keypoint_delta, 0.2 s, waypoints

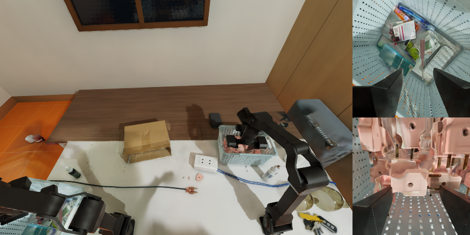R 321 718 401, 0 100 0, 100 0 -8, 59. L -527 606 108, -20 98 2, 87 17 46, 40. Camera 817, -3 75 66, 100 3 0

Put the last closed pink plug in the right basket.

R500500500491500501509500499 L500500500496499498504501502
